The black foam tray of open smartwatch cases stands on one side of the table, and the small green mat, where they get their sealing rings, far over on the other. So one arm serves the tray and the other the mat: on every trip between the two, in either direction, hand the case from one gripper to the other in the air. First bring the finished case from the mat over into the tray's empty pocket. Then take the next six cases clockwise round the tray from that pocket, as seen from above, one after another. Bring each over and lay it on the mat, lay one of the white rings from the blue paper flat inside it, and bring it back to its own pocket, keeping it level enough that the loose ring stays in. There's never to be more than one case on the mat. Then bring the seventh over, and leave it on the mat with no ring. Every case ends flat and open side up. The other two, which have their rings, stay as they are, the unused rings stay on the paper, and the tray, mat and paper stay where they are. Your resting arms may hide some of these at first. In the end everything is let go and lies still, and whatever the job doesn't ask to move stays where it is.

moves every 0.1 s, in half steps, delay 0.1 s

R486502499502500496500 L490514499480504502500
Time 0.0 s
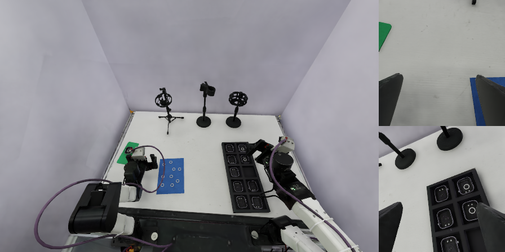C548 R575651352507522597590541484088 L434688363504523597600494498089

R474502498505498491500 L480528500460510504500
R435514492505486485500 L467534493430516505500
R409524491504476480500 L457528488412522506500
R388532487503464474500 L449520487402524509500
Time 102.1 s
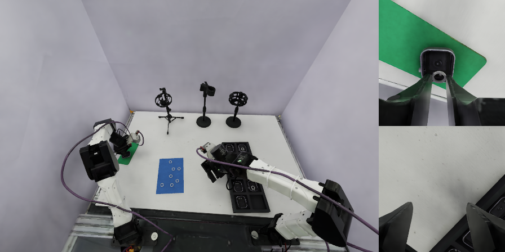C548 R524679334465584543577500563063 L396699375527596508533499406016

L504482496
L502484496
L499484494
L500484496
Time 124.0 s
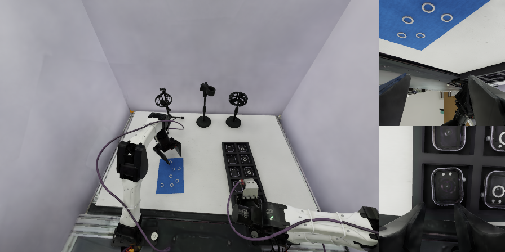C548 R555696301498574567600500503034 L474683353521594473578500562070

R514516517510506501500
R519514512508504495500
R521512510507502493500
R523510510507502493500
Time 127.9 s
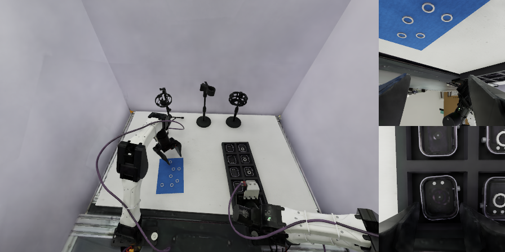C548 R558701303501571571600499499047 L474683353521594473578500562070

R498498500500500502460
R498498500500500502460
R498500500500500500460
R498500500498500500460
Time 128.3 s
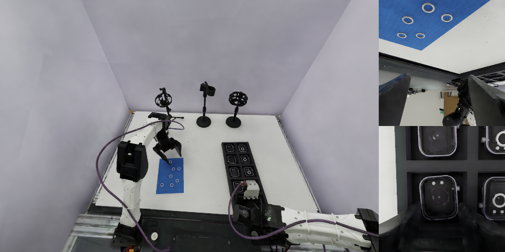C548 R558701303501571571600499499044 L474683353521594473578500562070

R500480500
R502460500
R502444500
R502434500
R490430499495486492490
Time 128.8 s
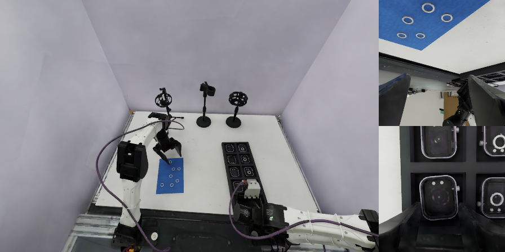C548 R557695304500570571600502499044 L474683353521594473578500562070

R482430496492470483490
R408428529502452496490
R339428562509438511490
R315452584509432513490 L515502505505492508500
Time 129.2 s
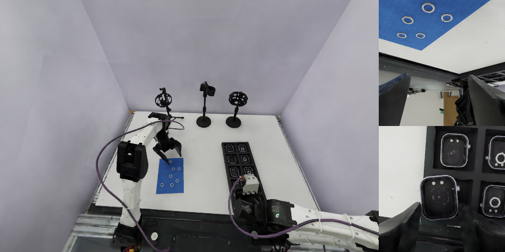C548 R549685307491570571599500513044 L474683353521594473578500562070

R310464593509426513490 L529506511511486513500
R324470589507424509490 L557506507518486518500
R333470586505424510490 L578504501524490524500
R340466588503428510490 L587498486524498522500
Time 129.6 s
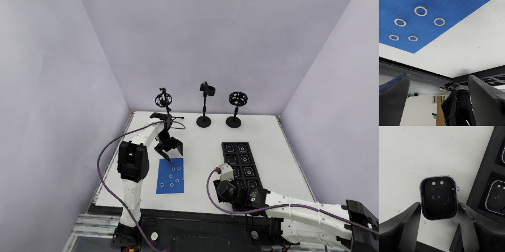C548 R528688319475572565592497539044 L480684354518596478575501566070

R348472589501434508490 L582490480522500520500
R365474585501448508490 L563486486517500512500
R381474582501458508490 L552488493515500509500
R403472576501472510490 L536496501514500503500
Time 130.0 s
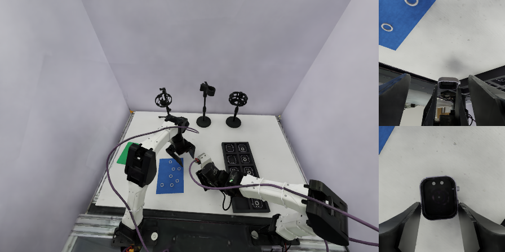C548 R511689331463575555581497558044 L493684350512598483577502564070

R419470574503482512490 L528506503516502500500
R438468564505490512490 L520516496512502503500
R449470555505494512490 L515522487508502503500
R463470538505494512490 L510514483506502503500
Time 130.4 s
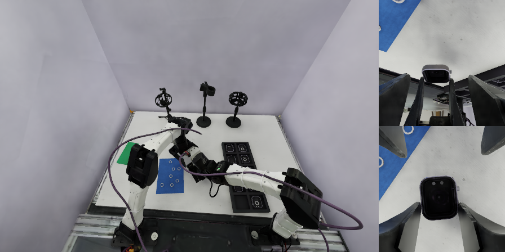C548 R502689340461575554579497561044 L496687350512598486577500564070

R472472527503494512490 L506508483506502503500
R480472518503494512490 L504498484506502503500
R480472518503494512490 L502494484504502504500
R480472518503494512490 L503492486504502504500
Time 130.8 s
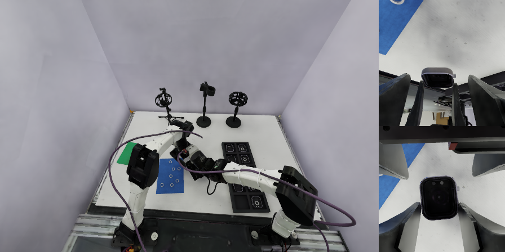C548 R502689341461575554579497561044 L496689349511598485577501564070

R480472518503494512490 L501492488504502504500
R481474516503494510490 L501492490506502503500
R483480510503496508490 L501492490506502503500
R490490503 L501492490506502503500
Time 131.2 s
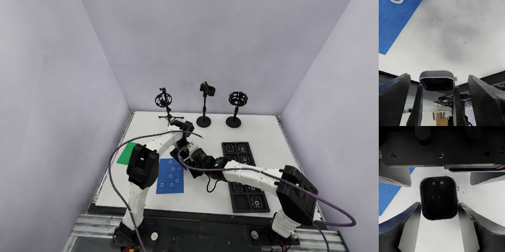C548 R500685343457572554578500563044 L496690348511598485577501564070

R496498500 L501490490506502503500
L503490492506502503500
L502492496
hold
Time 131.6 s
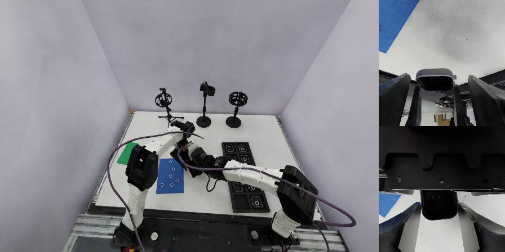C548 R499685343455572554577501563044 L497688347510599487578500563070

L496506500
L496506500
L498504500
L498504500
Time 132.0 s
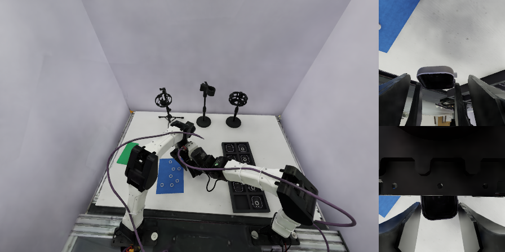C548 R499685343456572554577501563044 L496688347509599488578500563070

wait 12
L500502500498500500460
L500502500498500500460
L500502500498500500460
R498502496 L502502502500500500460
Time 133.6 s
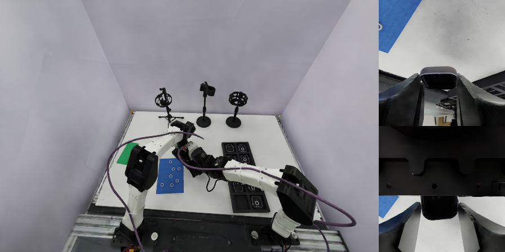C548 R499685344456572554578500563044 L496688347509599488578501563044

R498502496 L502502502500500500460
L502502502500500500460
R498500496500498500521
R498498496500498500521
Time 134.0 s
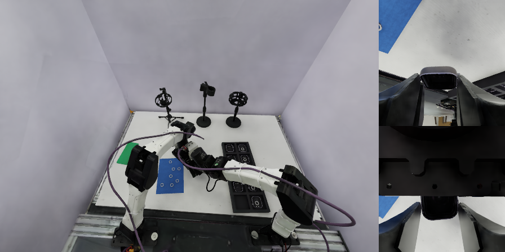C548 R499685344456572554578500563044 L496688347509599487578501563044

R498498496500498500520 L502500504
R500496498 L502496504
R516490480498498498500 L483490516502512498490
R534482461498498496500 L464490526500524498490
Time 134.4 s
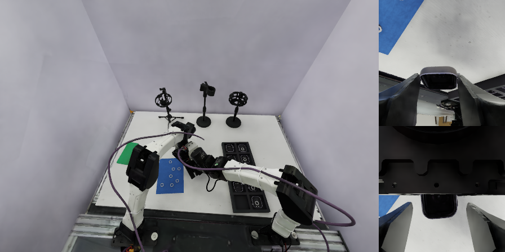C548 R499685344456572554578500563064 L496689347509599487578502562044

R567476443498494496500 L421494538498552498490
R596466437498490498500 L379500538496574502490
R606462448500490500500 L340504531492592505490
R607470462500492500500 L322502525492602505490
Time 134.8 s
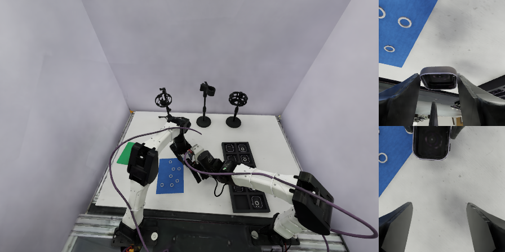C548 R510682336455572553576500565064 L485689356508599487590499543044

R593484481500500500500 L321500521494610503490
R577496487498504498500 L325500521494614503490
R547502489 L336500524494618503490
R525502490 L344500529496618502490
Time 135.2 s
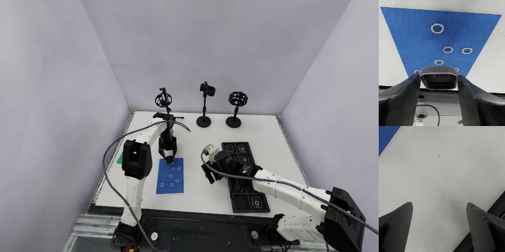C548 R522678335456571556579500562064 L461690362500599485600499498044

R513504491 L348502531496618502490
R509506489 L348502533496618504490
R509504489 L347502537498616504490
R509504491 L345504543498616504490
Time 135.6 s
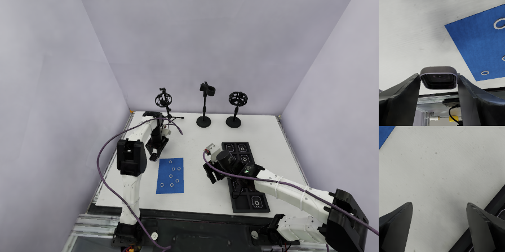C548 R523679335456571555578500562064 L440691367493599487587500450044

R509504491 L341506543498616504490
R508500495 L337502542498616504490
R504500498 L337502544500606504490
L340496547504594504490
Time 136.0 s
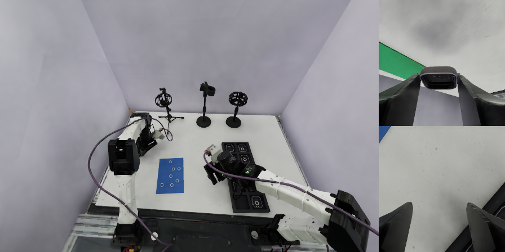C548 R524679334456572554578500563064 L417694373488599490554498416044

L368504545509562505490
L393522536511532505490
L439536518506516503490
L472554503498510502490
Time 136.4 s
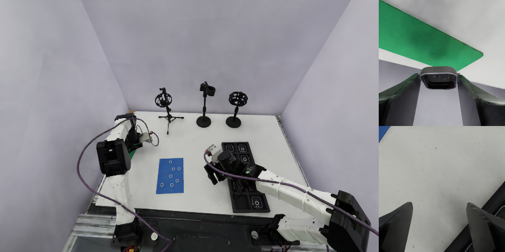C548 R524679334456572554578500563064 L399695378486599498536504407044

L491554489492508501490
L496546482490506501490
L496532482492506501490
L496520482492506501490
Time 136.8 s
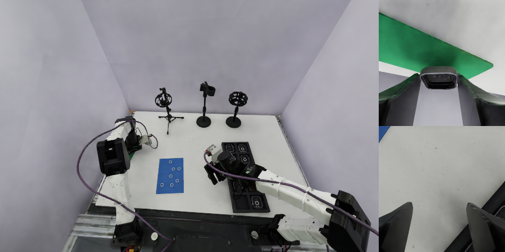C548 R524679334456572554578500563064 L399702377486599496535501406044

L496514484494504501490
L495510486494504501490
L495510486494504501490
L497508486494504501490
L497508486494504501490
L495508486494504501490
L495508488494504501490
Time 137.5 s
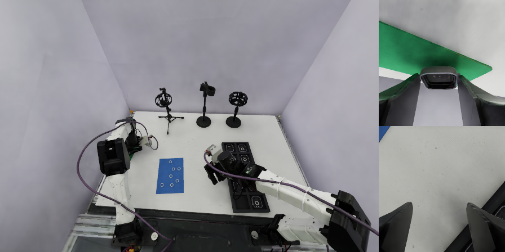C548 R524679334456572554578500563064 L399703377486599495533500406044

L495504490
L495502494
L496500496
L496498498
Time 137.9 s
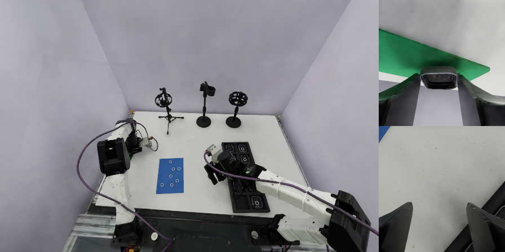C548 R524679334456572554578500563064 L399704376486599493532498405044

hold
hold
hold
hold
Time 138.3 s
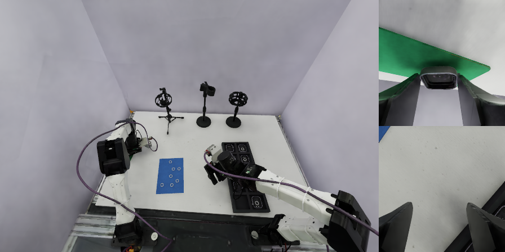C548 R524679334456572554578500563064 L398704376486599493532498405044

hold
L500486504504498502517
L501476508506498501517
L501476508506498501516
L501476508
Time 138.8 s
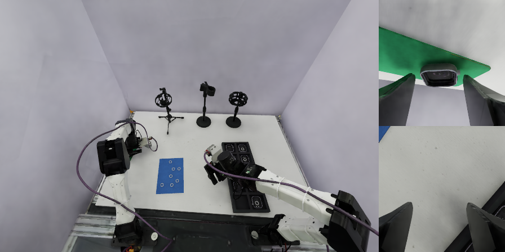C548 R524679334456572554578500563064 L398704376485599493532498405060

L501476508
L501476508
L502466504504500500500
L502456500502498500500
L502442500
L504434498
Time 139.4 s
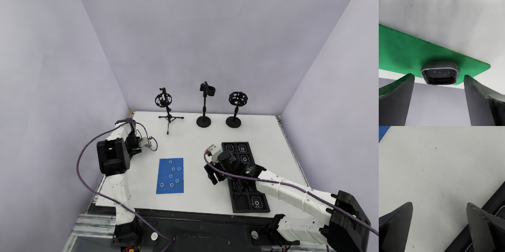C548 R524679334456572554578500563064 L398702376485599493532498405060

L520428498504492500500
L536422499508486497500
L588436498513476491467
L638450497519468484467
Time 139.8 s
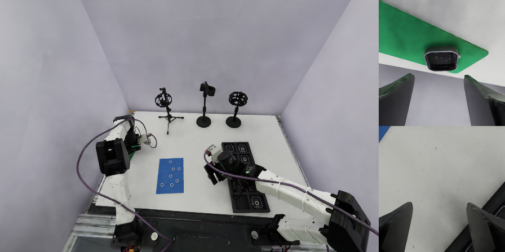C548 R524679334456572554578500563064 L399696376485599494537500407052

L688466494523460472476
L716482489528454457500
L714490490531446451500
L704490495535440448500
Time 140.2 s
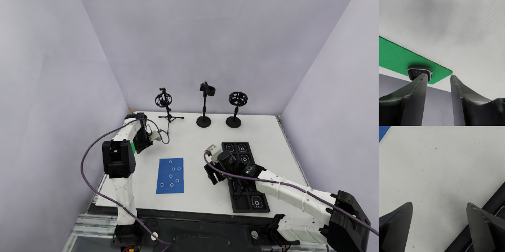C548 R524679334456572554578500563064 L426693373497600500550502414028

L697482499535442450500
L695476497535446450500
L683476497534460457500
L668478496531470463500
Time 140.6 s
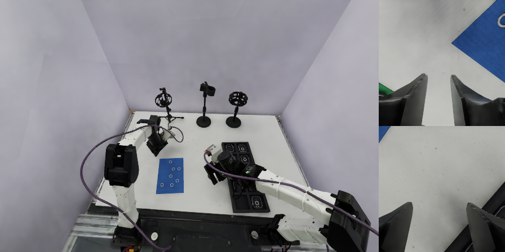C548 R524679334456572554578500563064 L451693369511598514569502428028

L633498499525486471500
L602518500520496478500
L562530496513500485500
L535532493505500487500
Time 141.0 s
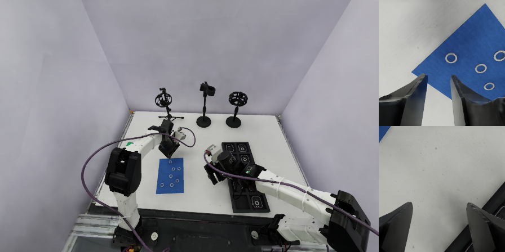C548 R524679334456572554578500563064 L465697365517596520571502430028

L524518500505498489500
L522512502505498489500
L524508502503500490500
L522508500501500492500
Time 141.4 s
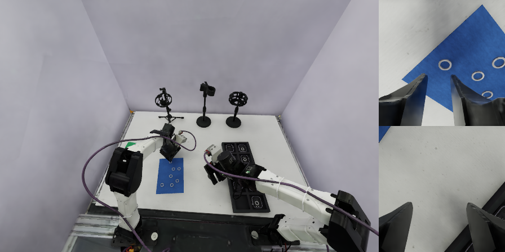C548 R524679334456572554578500563064 L465700364517596521572502431028

L522506498501500492500
L522506498501500492500
L520506498501500492500
L520504498501500492500
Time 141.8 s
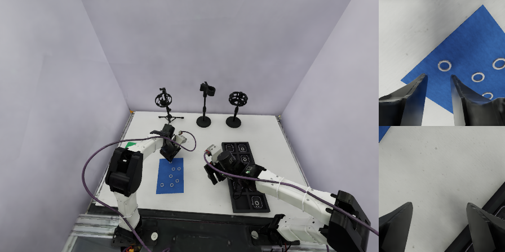C548 R524679334456572554578500563064 L465701364517596521572502431028

L520502500501500492500
L520502500501500492500
L520502500501500492500
L518502500501500492500
L516502498501502494500
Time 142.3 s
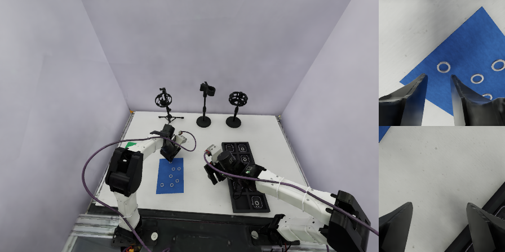C548 R524679334456572554578500563064 L466701364519596521573501431028

L512500499
L508498499
L504496500
L500496502
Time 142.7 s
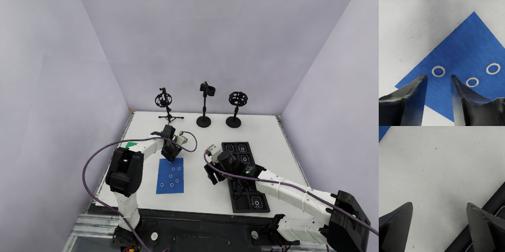C548 R524679334456572554578500563064 L468702364521596521572500431028

L498496500
L498496500
L498496500
hold
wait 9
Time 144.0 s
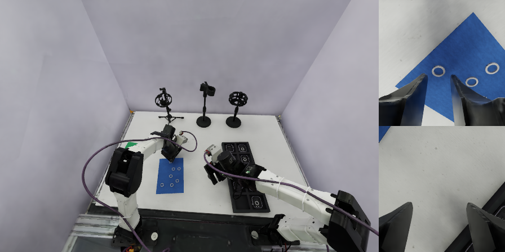C548 R524679334456572554578500563064 L468701364521595522572500431028

hold
L498510504
L501518508504500500500
L499526506
L498532502500500500500
L498526500
L498522502498500500500
L498520502
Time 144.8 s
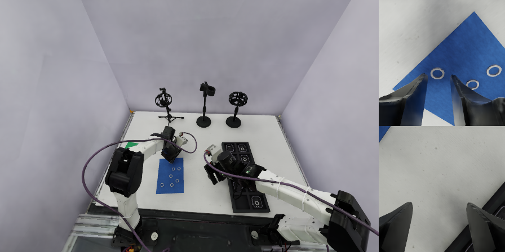C548 R524679334456572554578500563064 L468703364521595522572500431027

L498520500
L498520502
L498520500
L498518500
L498518500
L498518500
L498518500
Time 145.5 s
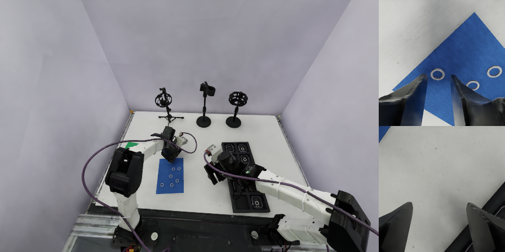C548 R524679334456572554578500563064 L468704364521595522572500431027

L500516498
L500510498
L500504498
L500504498
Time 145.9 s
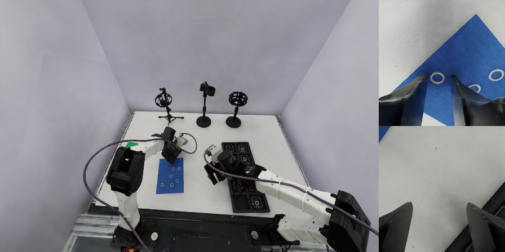C548 R524679334456572554578500563064 L468705364521595521572500431027

L500504498
L500504498
L500504498
L500504498
L500504498
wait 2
L500504498500500500483
L500504498500500500483
L500504498500500502487
L498504498498498502495
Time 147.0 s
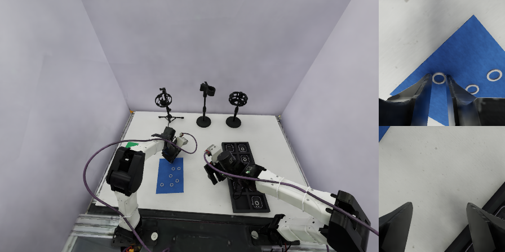C548 R524679334456572554578500563064 L468705364522595522572499430016

L498504498498498502495
L496504498498498502495
L496478496498498502505
L495454494
L489428485496514502500
L484404475492528503500
L443400489498542500500
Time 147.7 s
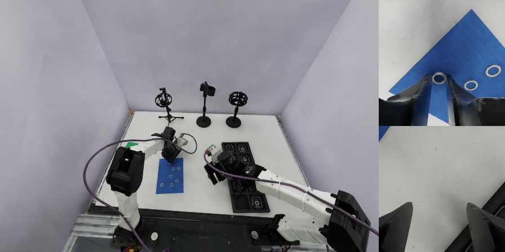C548 R524679334456572554578500563064 L467703362521596516568498427016

L402404501504550496500
L352418506505552493500
L330428508505552493500
L330434506503552492500
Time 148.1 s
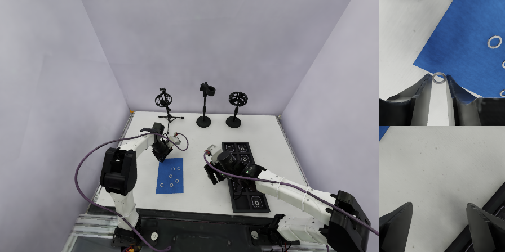C548 R524679334456572554578500563064 L448697363524597510554495416016

L338438505501554492500
L342442507499548492500
L344452505495544492500
L348456527502532496500
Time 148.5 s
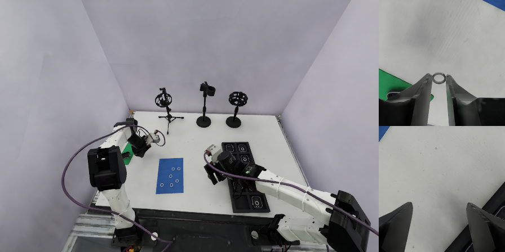C548 R524679334456572554578500563064 L420692368527596508538497407016

L354456548512524501500
L390478543512512501500
L422498526506502497500
L466510501
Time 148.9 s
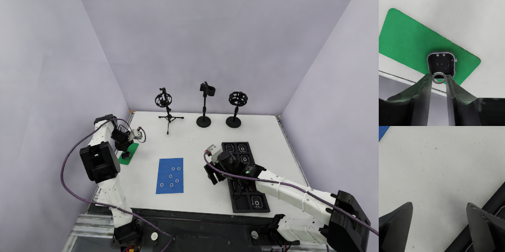C548 R524679334456572554578500563064 L398692377526596512532503405016

L488510497
L501500492
L505494491502498498500
L505494487
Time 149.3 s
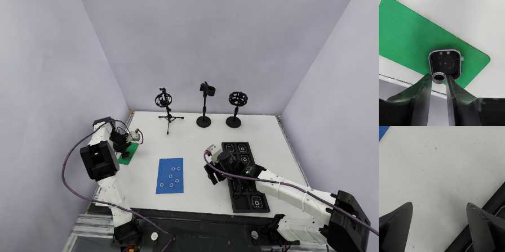C548 R524679334456572554578500563064 L397698376528596508532499405016

L503484490500498498500
L501476494
L501472494
L502472496
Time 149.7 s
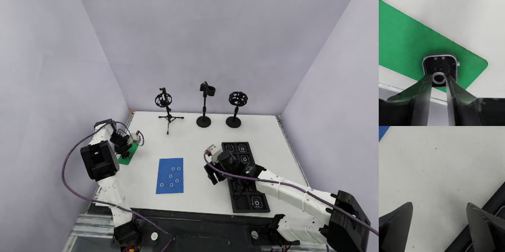C548 R524679334456572554578500563064 L397700376528596508532498405016

L503472494
L503472494
L503472494
L503470494
L502470496
L502472498
L502472498
L500474498
L500482498
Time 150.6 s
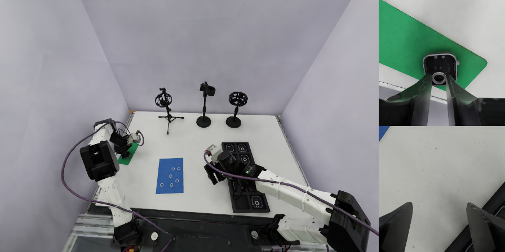C548 R524679334456572554578500563064 L397697375528596509532499405016

L500492498
hold
L496502502
L496502502
